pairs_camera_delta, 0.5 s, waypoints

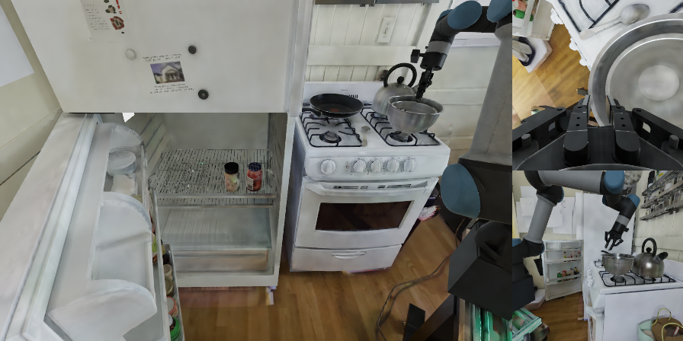R 645 -294 1001, -25 94 24, 52 -8 85, 22. Camera 553, 0 -80 -59

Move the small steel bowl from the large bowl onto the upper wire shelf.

position x=-2 y=+19 z=+15 rotation rx=-1.0 ry=-3.2 rz=-0.8
